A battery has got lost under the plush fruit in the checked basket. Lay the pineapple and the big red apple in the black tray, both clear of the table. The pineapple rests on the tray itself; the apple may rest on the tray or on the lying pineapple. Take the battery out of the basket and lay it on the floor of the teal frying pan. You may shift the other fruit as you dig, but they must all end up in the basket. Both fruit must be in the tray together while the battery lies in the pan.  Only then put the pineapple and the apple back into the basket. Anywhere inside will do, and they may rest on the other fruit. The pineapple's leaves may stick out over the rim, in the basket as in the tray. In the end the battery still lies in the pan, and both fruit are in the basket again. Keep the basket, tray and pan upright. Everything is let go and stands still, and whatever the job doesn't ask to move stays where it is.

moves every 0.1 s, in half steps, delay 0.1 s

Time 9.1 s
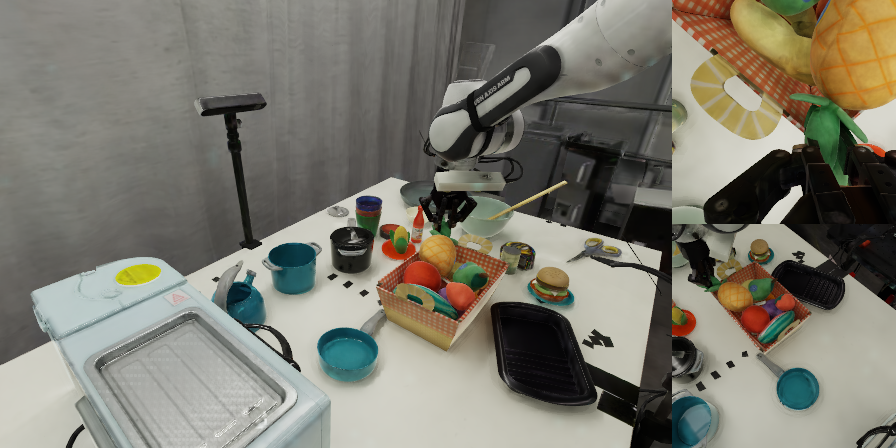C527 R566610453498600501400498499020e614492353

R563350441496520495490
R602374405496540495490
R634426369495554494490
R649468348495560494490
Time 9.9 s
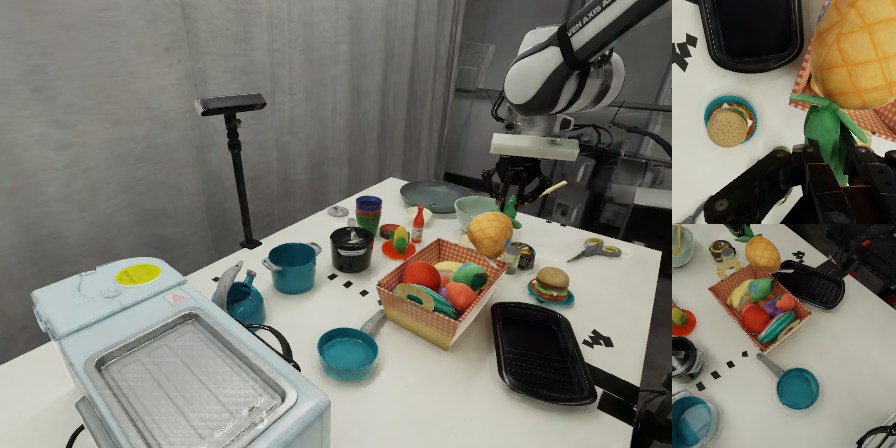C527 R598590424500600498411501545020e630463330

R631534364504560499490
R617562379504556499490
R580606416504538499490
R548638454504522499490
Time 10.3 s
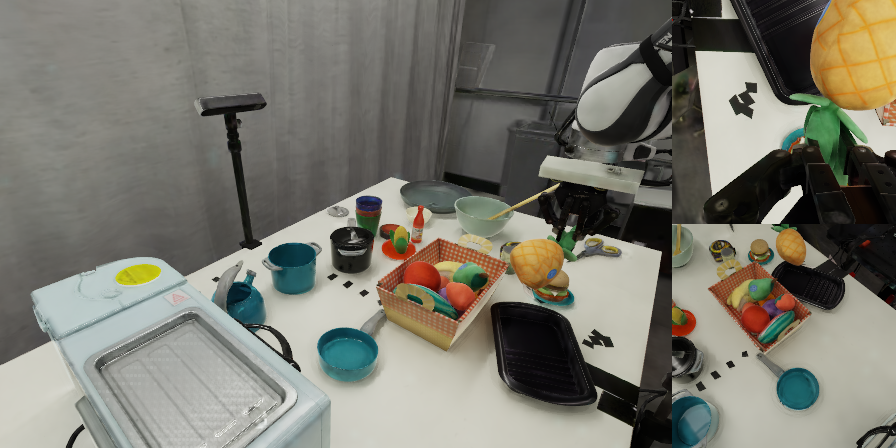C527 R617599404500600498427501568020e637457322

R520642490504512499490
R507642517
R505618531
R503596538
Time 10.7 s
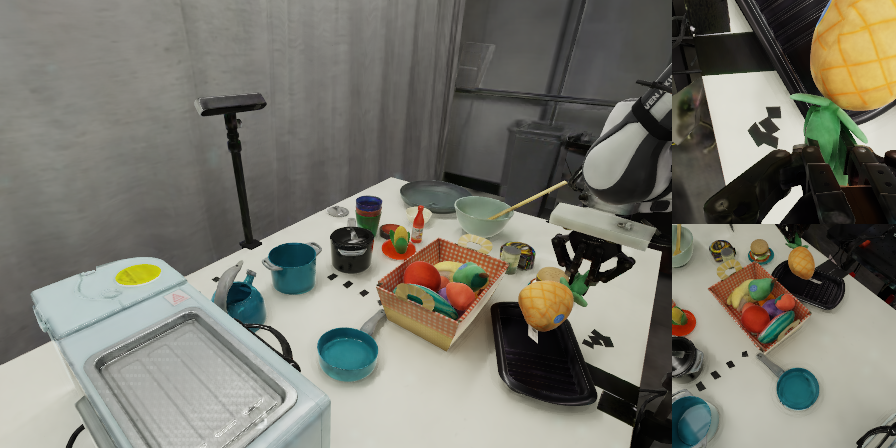C527 R619618397500600499431501572020e632461329

R500570544
R497552547
R496534545
R495522541
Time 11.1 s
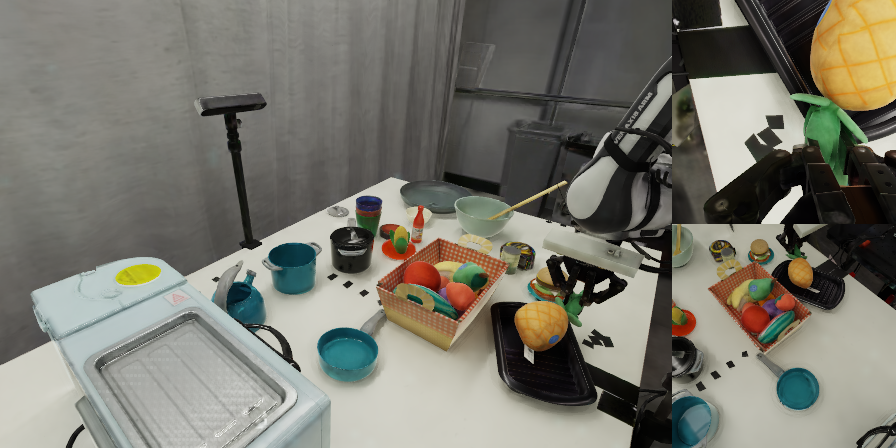C527 R620626398501600499431501572020e628466336

R496514538
R494510536
R495510534
R495510534
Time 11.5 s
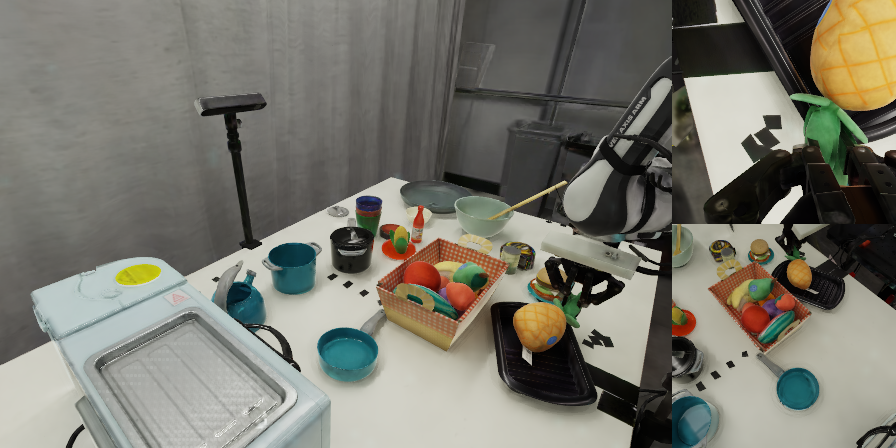C527 R619627399501600499431501572020e627467337

R497510530
R498510521
R500508510
R500504503
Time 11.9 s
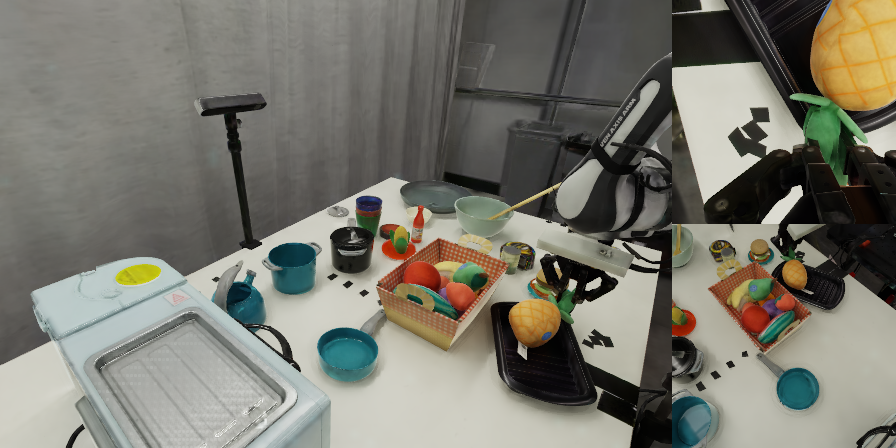C527 R619628403500600500430500572020e627469339

hold
R499496496
R499494496
R499494496
R500494497
R500494497
R500494497
R500494497
R500494497
R499494496
R499496496
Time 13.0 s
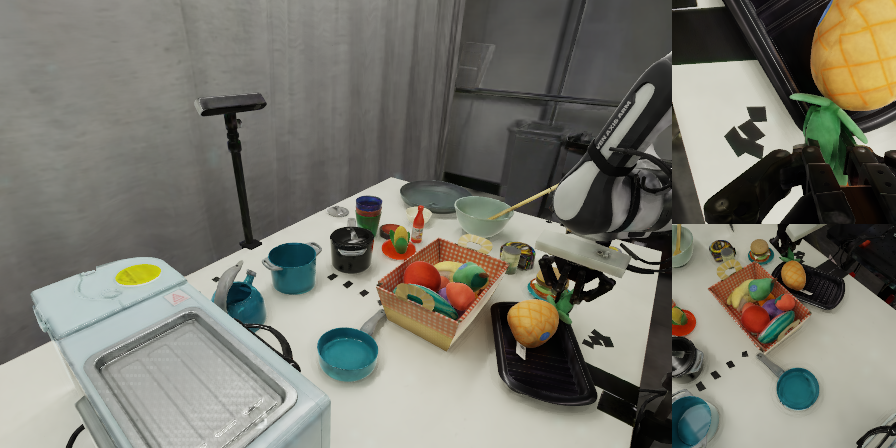C527 R619628403500600500430500571020e626469340

R501498494
R501498494
R501500494
R502500496
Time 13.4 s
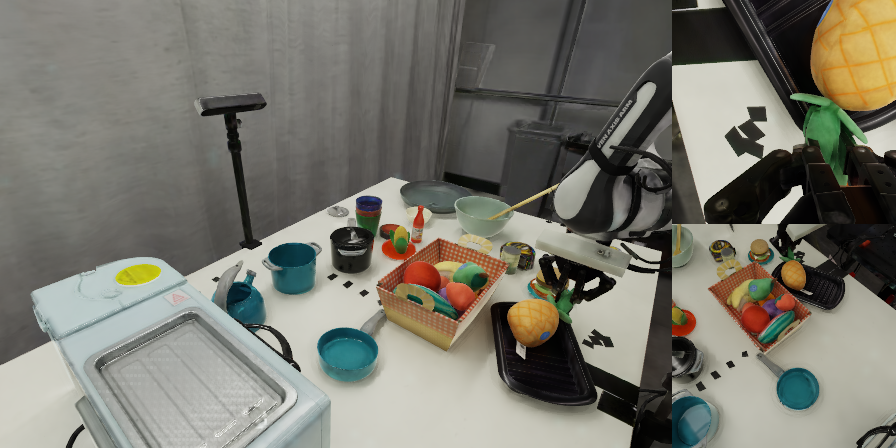C527 R619628403500600500430500572020e627469339

hold
hold
hold
hold
R498500501500500500540
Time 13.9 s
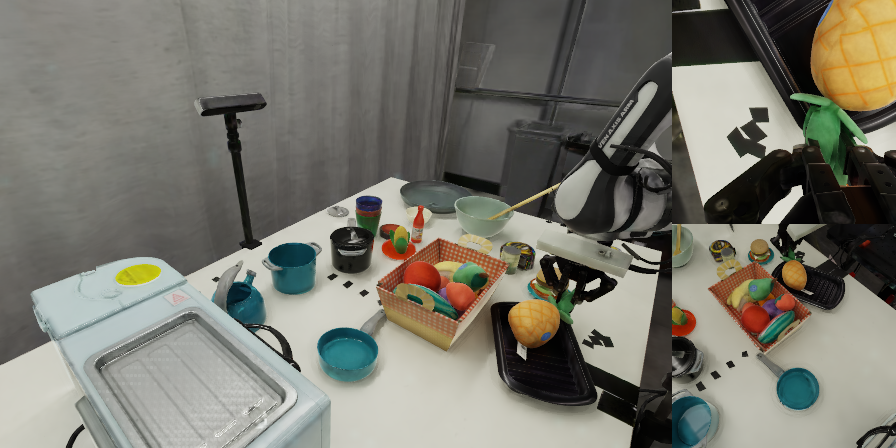C527 R619628403500600500430500572020e627469339

R498500501500500500540
R498500501500500500540
R500500500500500500531
R500500500500500500522
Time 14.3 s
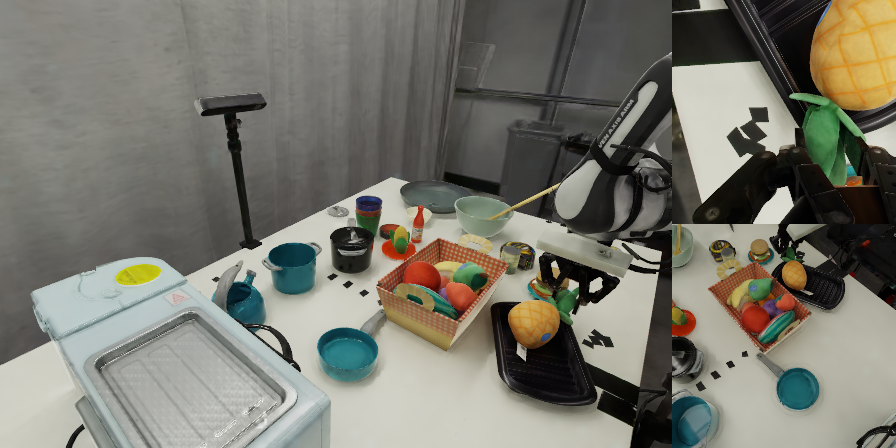C527 R619628403500600500430500572047e627469339

R500500500500500500513
hold
hold
hold
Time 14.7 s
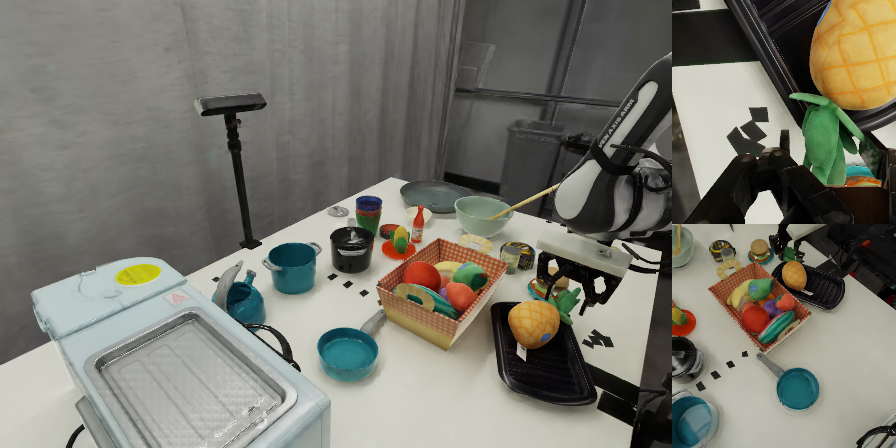C527 R619628403500600500430500572061e627468338

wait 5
R500472500
R500442500
R496394498
R492356496
R458344496497488500500
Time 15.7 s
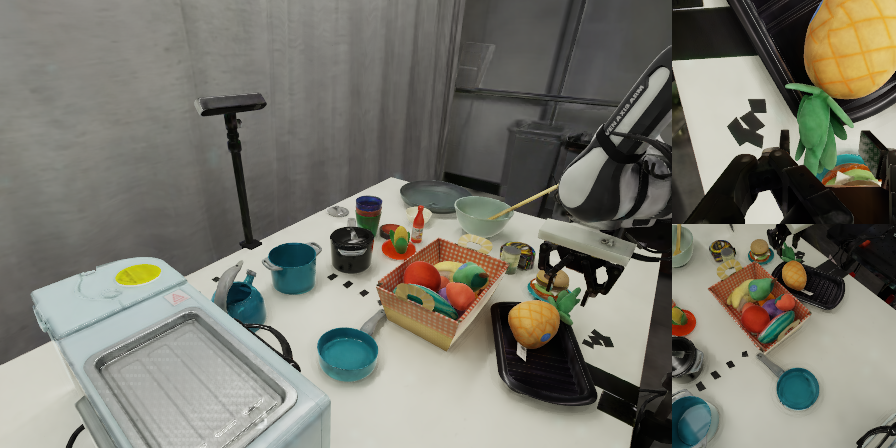C527 R619618405500600501429500571061e630464332

R427350499498476501500
R388394506499458498528
R363436519500446497528
R346478531499436496525
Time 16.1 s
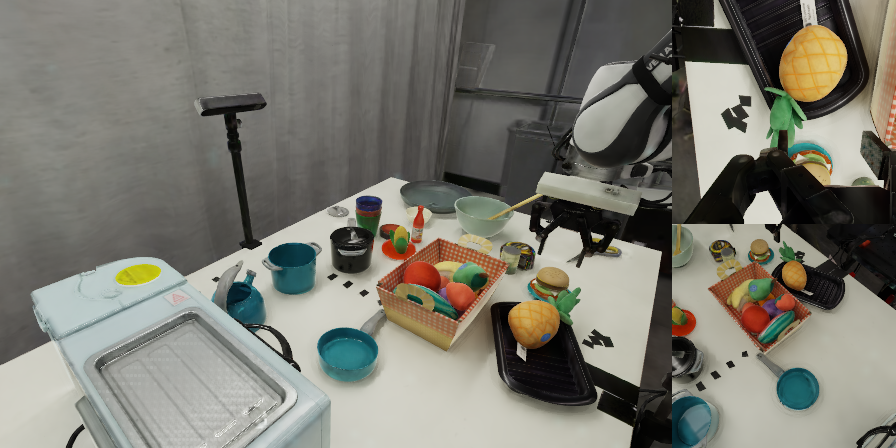C527 R604598405497600501418497558073e634457322

R340504543500432493516
R339520551498430491507
R338526560500430490500
R337530562500432490500
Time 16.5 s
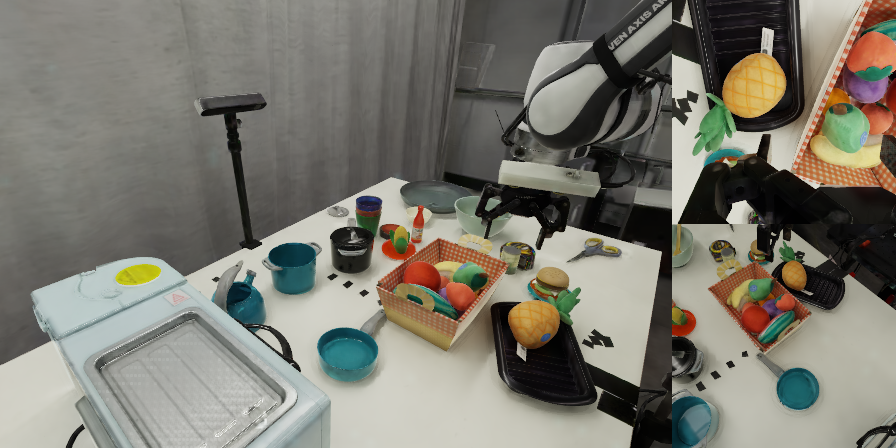C527 R579594407496600500404496526089e627460323

R336532564500436490500
R353542561500438490500
R370552556501440492500
R410564549501456492500
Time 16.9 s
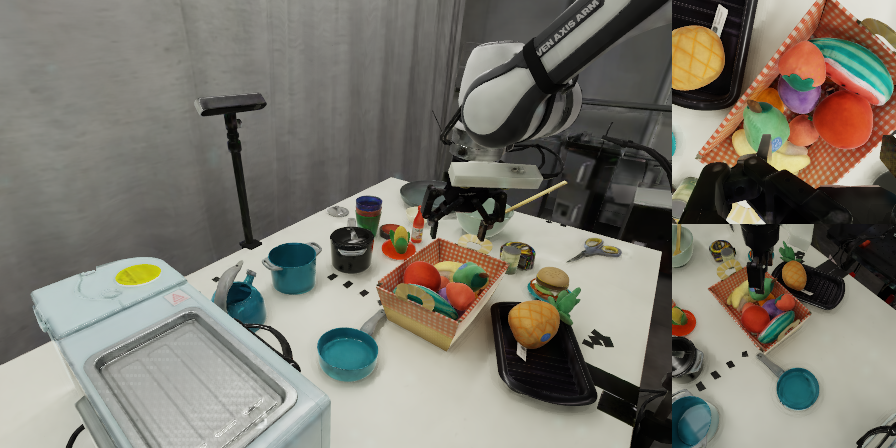C527 R555596412497600500400497495089e617468330

R442574543500470493500
R472560533500482493500
R489544528500490493500
R497526522500494493500
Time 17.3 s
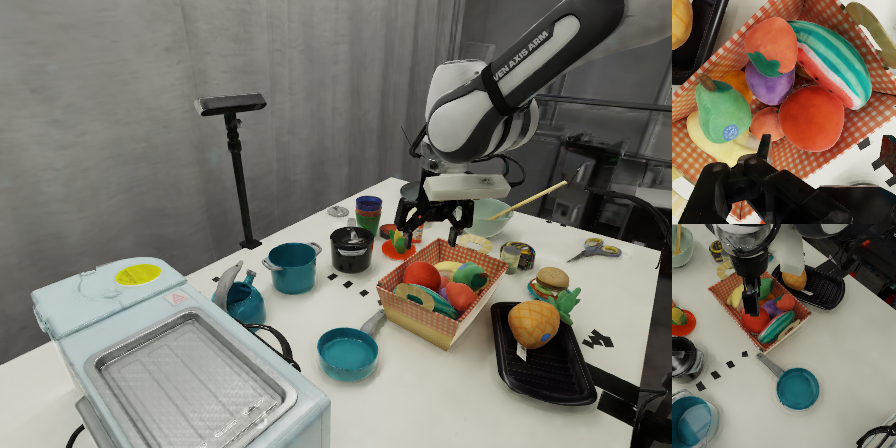C527 R548603415498600500401498484089e611474334

R499516518501496494500
R500514517501496494500
R501516514501496494500
R501516512
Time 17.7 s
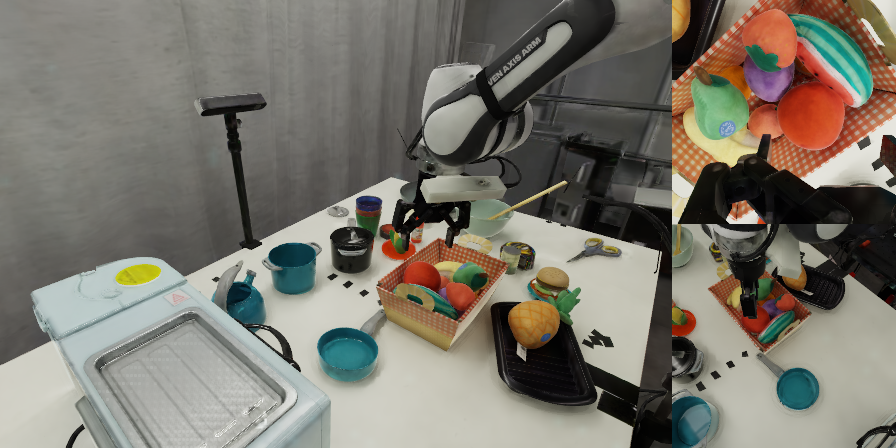C527 R548603416499600500401499483089e610476335

R499514508
R499510506
R498504501
hold
